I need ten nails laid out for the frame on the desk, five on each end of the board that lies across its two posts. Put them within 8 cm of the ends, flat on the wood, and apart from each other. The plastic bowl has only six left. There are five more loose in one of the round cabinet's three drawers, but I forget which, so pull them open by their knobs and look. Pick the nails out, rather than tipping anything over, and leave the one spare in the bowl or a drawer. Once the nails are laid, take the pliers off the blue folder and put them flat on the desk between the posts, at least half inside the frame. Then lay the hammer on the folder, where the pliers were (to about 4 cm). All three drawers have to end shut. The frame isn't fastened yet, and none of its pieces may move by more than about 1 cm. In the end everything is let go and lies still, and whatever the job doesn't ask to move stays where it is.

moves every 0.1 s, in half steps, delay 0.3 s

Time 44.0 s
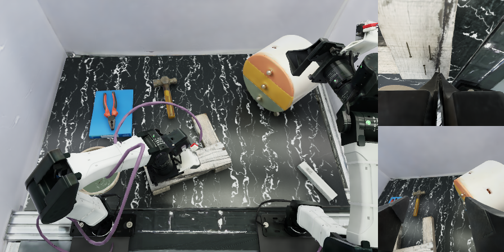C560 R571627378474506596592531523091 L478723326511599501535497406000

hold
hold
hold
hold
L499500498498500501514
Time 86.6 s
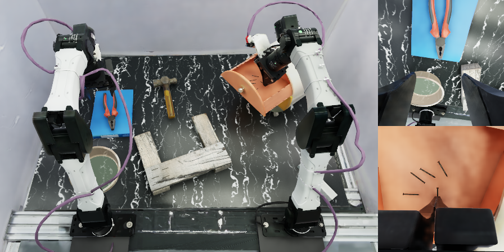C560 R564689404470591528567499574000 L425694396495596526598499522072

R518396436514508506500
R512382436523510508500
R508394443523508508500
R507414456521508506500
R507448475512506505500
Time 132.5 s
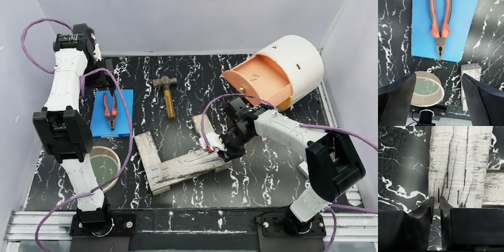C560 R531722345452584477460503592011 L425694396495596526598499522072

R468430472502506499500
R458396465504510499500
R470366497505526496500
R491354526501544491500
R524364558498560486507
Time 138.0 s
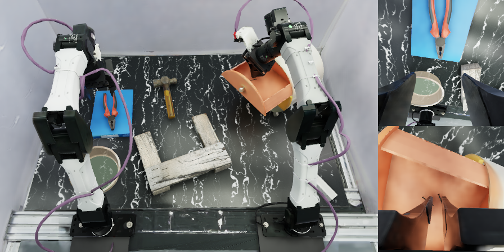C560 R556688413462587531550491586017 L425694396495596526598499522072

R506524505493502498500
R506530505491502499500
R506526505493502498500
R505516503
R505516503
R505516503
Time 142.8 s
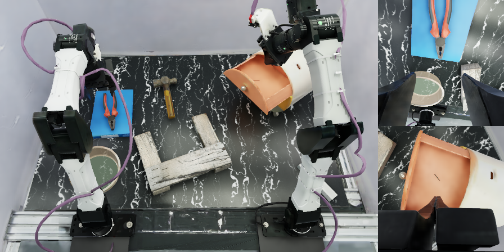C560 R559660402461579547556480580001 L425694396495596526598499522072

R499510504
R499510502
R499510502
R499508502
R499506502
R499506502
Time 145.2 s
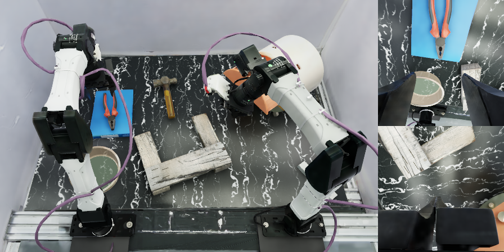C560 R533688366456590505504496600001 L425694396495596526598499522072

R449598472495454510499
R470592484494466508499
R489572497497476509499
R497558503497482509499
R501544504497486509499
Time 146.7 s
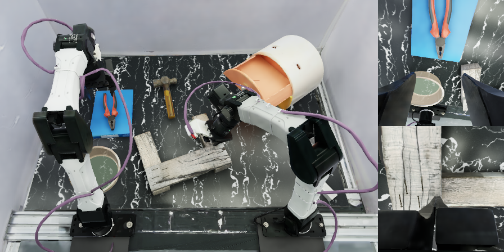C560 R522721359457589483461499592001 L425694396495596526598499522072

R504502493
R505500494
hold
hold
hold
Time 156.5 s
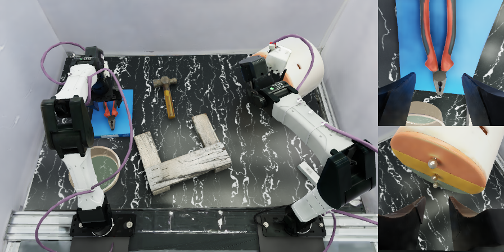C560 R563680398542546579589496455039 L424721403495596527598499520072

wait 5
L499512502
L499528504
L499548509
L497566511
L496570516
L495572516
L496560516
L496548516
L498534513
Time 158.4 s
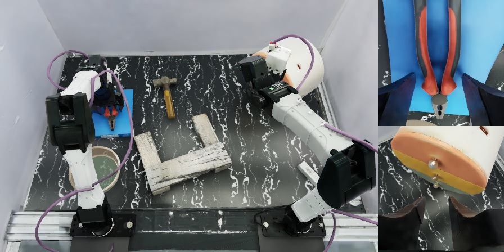C560 R563680398542546579589496455039 L423732405495596528598499521072

L501520498496502501460
L501518498496500499460
L501518498496500499460
L501518498496500499460
L501502498
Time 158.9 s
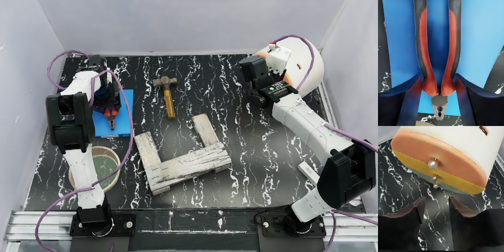C560 R563680398542545579589496455039 L423732406495596528598499521049

L501484498
L506454494
L512424492
L518402490
L521386494
L520392498506500500490
L522402495507500502490
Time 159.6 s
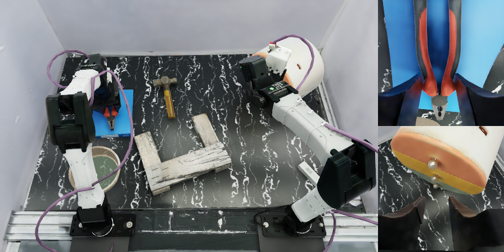C560 R563680398542545579589496455039 L423731404495597525598500521049

L520416496509500501490
L515420500511498501490
L512424507513498500490
L509422510515496502490
L510424512517498501490
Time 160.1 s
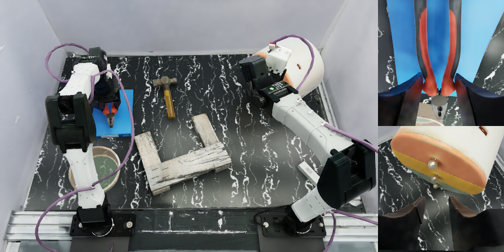C560 R563680398542545579589496455039 L425725403496598520598500520049

L510426512517498501490
L510430512515498502490
L507442510513498502490
L502466506509498501490
L498496499
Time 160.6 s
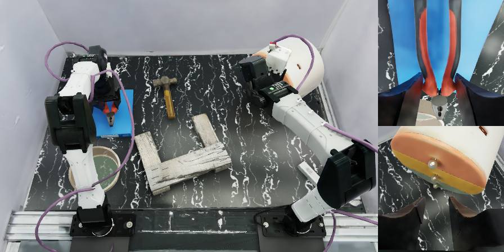C560 R563680398542545579589496455039 L426721403496598522598500520049

L494516495
L494520495
L495520497
L497520497
L497518497
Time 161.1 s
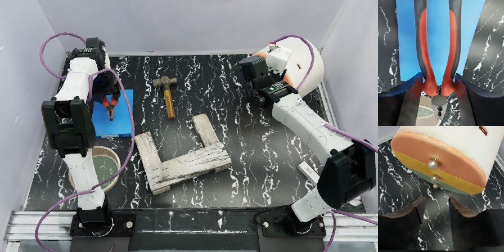C560 R563680398542545579589496455039 L427713404495596528598499521049

L497518497
L498516501
L501512502
L501510504
L501508504
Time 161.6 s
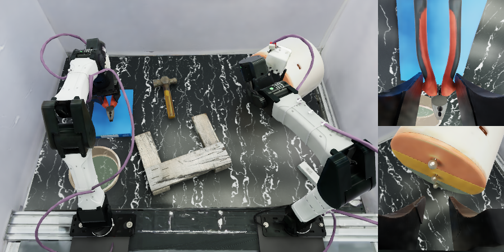C560 R563680398542545579589496455039 L427714404495596527598499521049

L499504502
hold
hold
hold
hold
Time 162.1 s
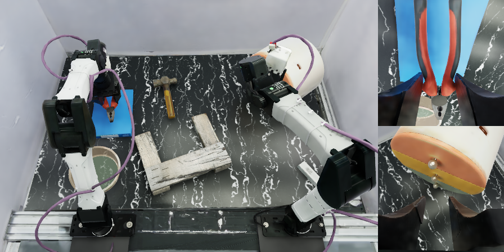C560 R563680398542545579589496455039 L427715404495596527598499521049

hold
L520500492
L540500486500498500490
L579500472502494499490
L616488462506490498490
L642474457510488499490
L648458457516484499490
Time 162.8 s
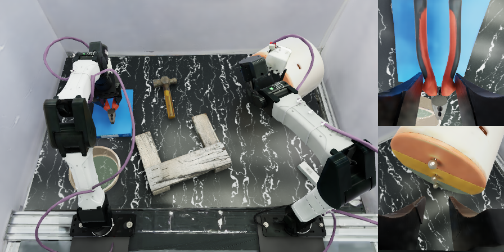C560 R563680398542545579589496455039 L430719402494597523598501521049

L641454461518480499490
L636462458516476499490
L631470456515474500490
L630476452511474501490
L619492451509474501490
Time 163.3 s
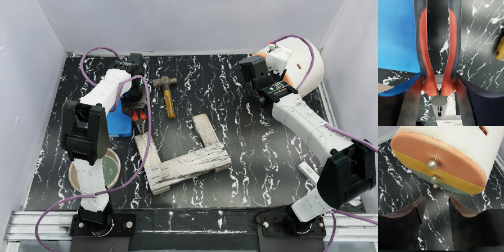C560 R563680398542545579589496455039 L457719393493597524598501521049

L607508453506474500490
L567540473504478501490
L534572488503480503490
L506584500503486503490
L494580506503488503490
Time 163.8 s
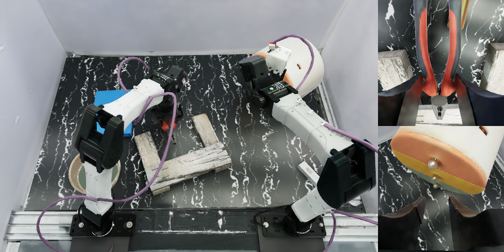C560 R563680398542545579589496455039 L483720383492595529596499528049

L500554508506492500490
L504536505506494500490
L507526496504496501490
L507520488
L505518488
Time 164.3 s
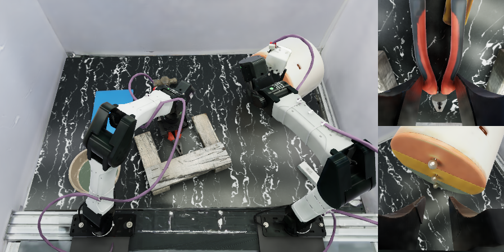C560 R563680398542545579589496455039 L486733381490595528594500534049

L503518489
L503518489
L503518489
L503520489
L505520488
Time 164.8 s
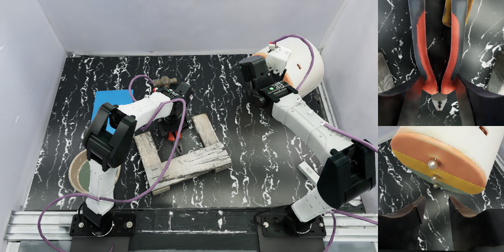C560 R563680398542545579589496455039 L486733381490595530594500534049

L503520489
L505520488
L504502493
L501484496
L490474495489480497490
L477466492481466491490
L474480489478460490490
L471500486478462490490
L480518481481472493490
L493526477484484496490
L499530477489492497490
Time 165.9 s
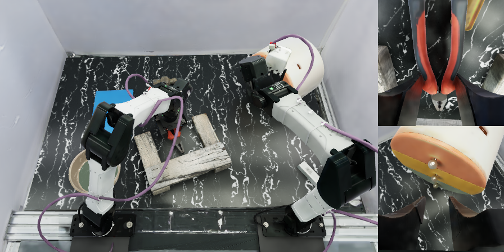C560 R563680398542545579589496455039 L484731382490596524589498545049

L499532477489494499490
L501522483494496500490
L503512491
L502504493
L500504494
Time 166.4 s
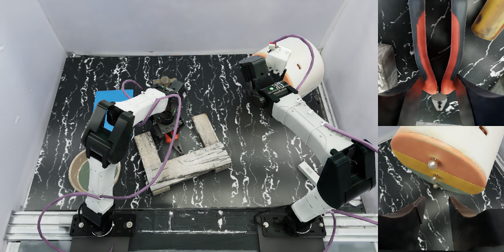C560 R563680398542545579589496455039 L481736379489598518585500552049

L500504494
L502504493
L500504494
L500504494
L500504494496498499517
L500504494496498499517
L500504494496498499516
L500504494
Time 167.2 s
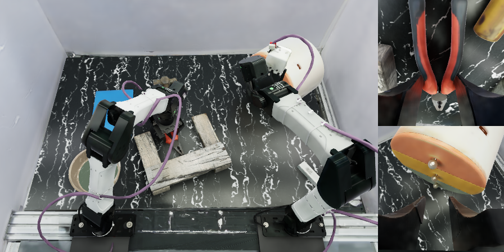C560 R563680398542545579589496455039 L481736379489598518585500552049

L498504494
L496504495
L496504495
L496486495
L498466494
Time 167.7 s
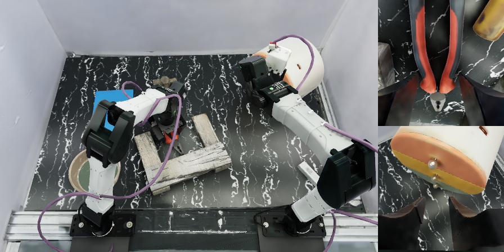C560 R563680398542545579589496455039 L482736379490598517584499554064

L501430496
L506396498
L504378526512508498492
L498372549519516500492
L488398591530530503494
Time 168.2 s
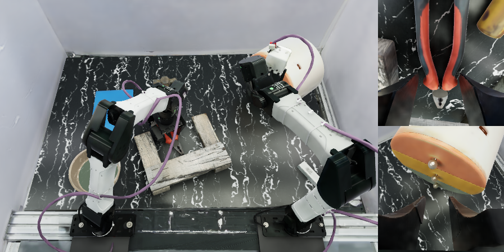C560 R563680398542545579589496455039 L482734379489598515584502554064

L478430628540542509500
L465464653545546516500
L462490671546546519500
L470498670544544522500
L478492661544540522500
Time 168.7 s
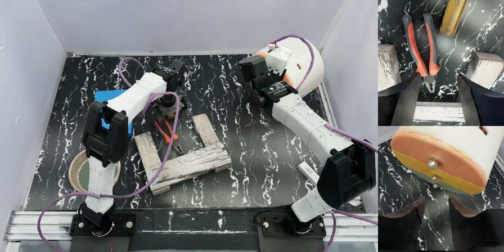C560 R563680398542545579589496455039 L484717391493596528590494543057

L483482643544534520500
L486476626543530518500
L489482593536522514500
L490486570531516512500
L492482550525510507500
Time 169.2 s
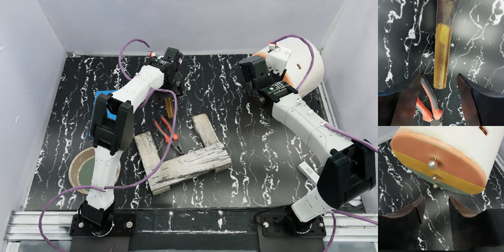C560 R563680398542545579589496455039 L480722415493589545598497521057

L490484536519506507500
L489486526514502506500
L489482524512500505500
L488484522512500505500
L490484522511500503500
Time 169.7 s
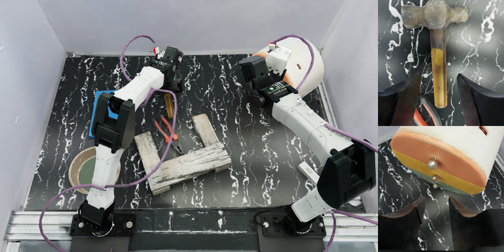C560 R563680398542545579589496455039 L480722422494584554599499512057

L489484520509500503500
L491488513507500502500
L494490506
L499492502
L502494499
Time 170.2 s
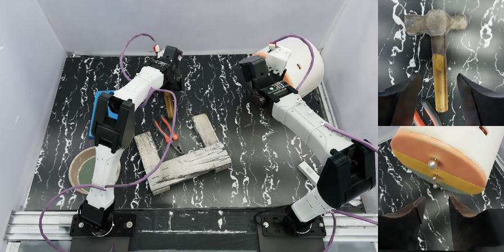C560 R563680398542545579589496455039 L479721425492581558599501512057

L501494498
L501496498
L501496498
L501494498
L502494499
L502492499
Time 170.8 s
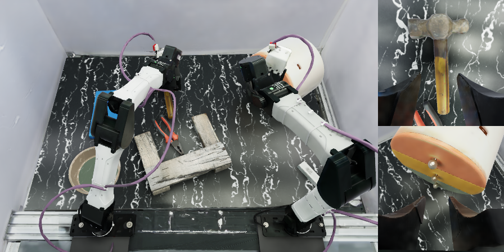C560 R563680398542545579589496455039 L478721425492581558599501512057

L502492499
L502494499
L502494499
L502494499
L502494499
L502494499
L502494499
L502494499
L502496499
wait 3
L500516508
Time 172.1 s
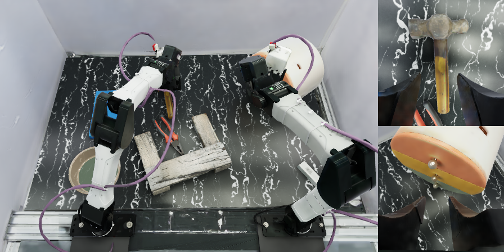C560 R563680398542545579589496455039 L478720425492581559599501512057

L501532516500498500500
L502554527
L501574537500494500500
L499588544
L495594545496494501500
L493578540
L495556537
L499538532
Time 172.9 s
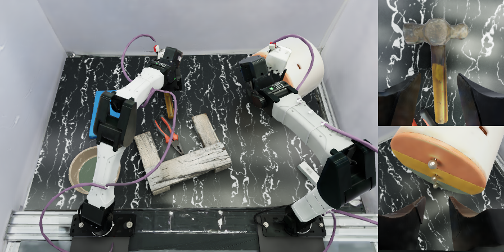C560 R563680398542545579589496455039 L478728429491581558599501513057

L501530525
L501530518
L498534515
L498534513500498500460
L498534513500498500460
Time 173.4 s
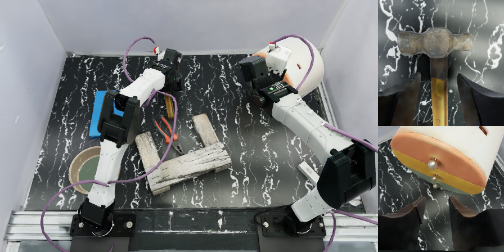C560 R563680398542545579589496455039 L478730432491580559599501514057

L497532509498498501460
L500528506498500501475
L499528502498500501475
L498528499496500499475
L497512497
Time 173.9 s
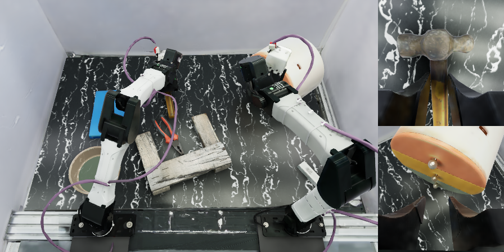C560 R563680398542545579589496455039 L478731433491580560599500515026

L496494495
L491464492
L486436488
L480412483
L479392486
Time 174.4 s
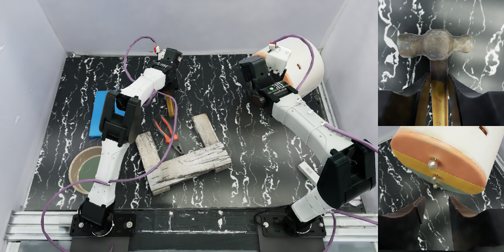C560 R563680398542545579589496455039 L478731434491580560599500515026

L484386495506500500490
L488382502512500498490
L495390510518500497490
L500396513520500496490
L501398516522500497490
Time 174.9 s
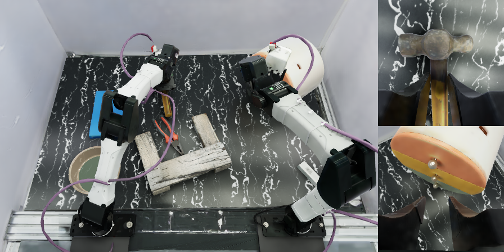C560 R563680398542545579589496455039 L475728430490586551599503515027

L501398516522500497490
L501398516522500497490
L501400516522500497490
L501400516522500497490
L501404518522500495490
L501410516522500495490
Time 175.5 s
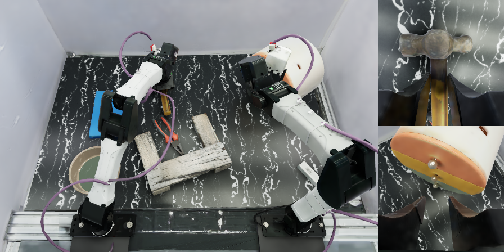C560 R563680398542545579589496455039 L474728429489586550599504515026

L502428514518500497490
L500460508510500499490
L502492506
L501514504
L502522501
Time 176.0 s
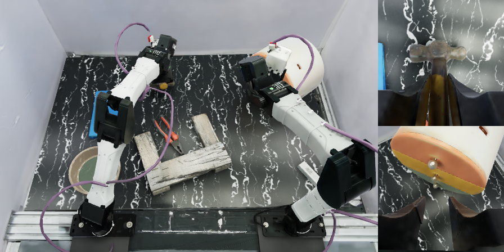C560 R563680398542545579589496455039 L474715431491582557599500515026

L502522501
L484520496498500501490
L464520492501500502490
L434518483502500501490
L406504474504500501490
L395478480512502498490
L393474485516502497490
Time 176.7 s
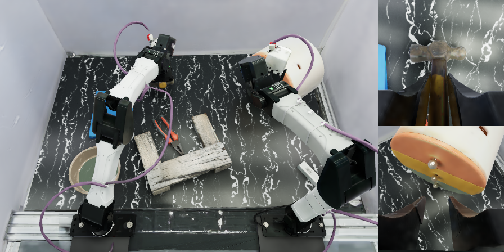C560 R563680398542545579589496455039 L473716431490581558599501514026

L404478487518506497490
L417484488517508495490
L423488488515512495490
L423488488515512495490
L421488489515512495490
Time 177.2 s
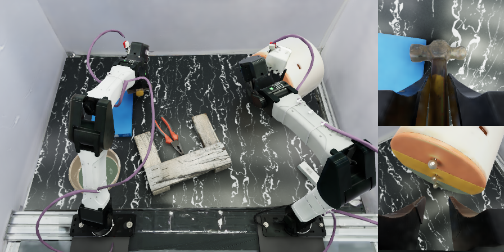C560 R563680398542545579589496455039 L450716424486579559598504518026

L419488487515512495490
L427492487522512495490
L438500488528512496490
L462512486537512497490
L483518493546514499490
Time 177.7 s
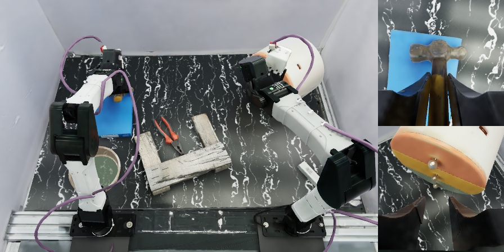C560 R563680398542545579589496455039 L431716419486577563598504517026

L500520500552514501490
L505526503553512503490
L505530503551510503490
L506532500551510501490
L508534493547510502490
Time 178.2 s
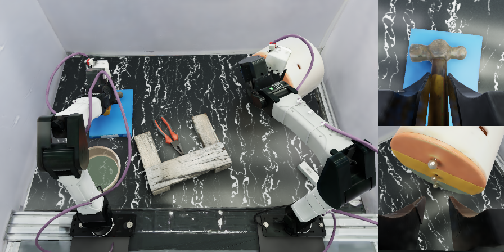C560 R563680398542545579589496455039 L423719413485563576599503516026

L510536491544510501490
L509538495543510504490
L511538495540508502490
L512536490537508503490
L512536486532508503490
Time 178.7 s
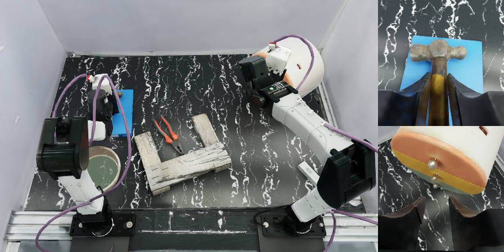C560 R563680398542545579589496455039 L422722411484536592599503516026

L512530486523510501490
L514524485515510500490
L514520485506510498490
L514520485503508497490
L515520487501508496490
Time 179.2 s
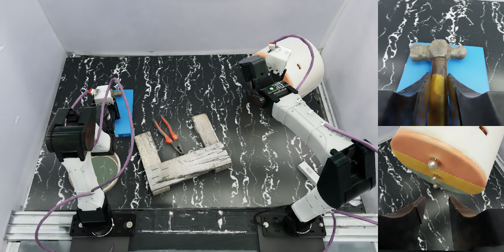C560 R563680398542545579589496455039 L422725411483519597599503516026

L515520487501510496490
L514520490501508496490
L512518492499508496490
L510518493497506497490
L510520493495506497490
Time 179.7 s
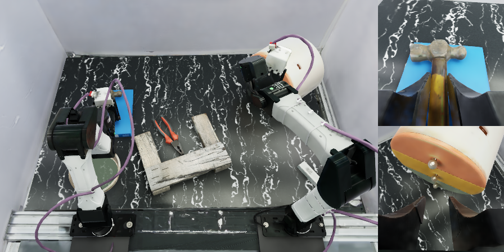C560 R563680398542545579589496455039 L422725410484516597599503516026

L508522493493504498490
L506522494493502498490
L505522494491500499490
L505522494491500499490
L503522495491500499490
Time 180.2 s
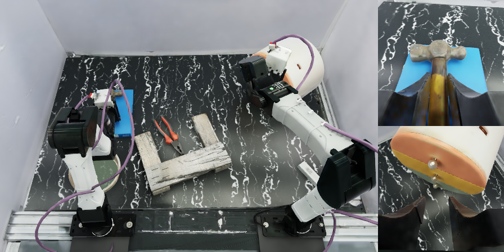C560 R563680398542545579589496455039 L423724410486513598599503514026

L500522494491500499490
L501528496487500498490
L501536496482500497490
L503542497478500496490
L503548497474500496490
L503548497475500495490
L501546496476500497490
L501544496478500496490
L503544495478500496490
L503544495478500496490
